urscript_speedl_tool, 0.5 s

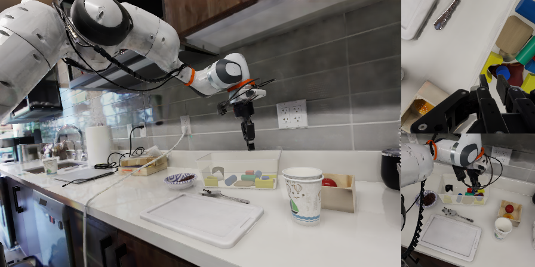R 175 105 735, 6 99 -11, 5 11 99, 17. Camera 268, -1 5 100, 99 11 0

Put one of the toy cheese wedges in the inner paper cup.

speedl(in_tool([0.118, 0.075, -0.010, 0.12, 0.15, 0.46]), a=5)
rq_move(202)
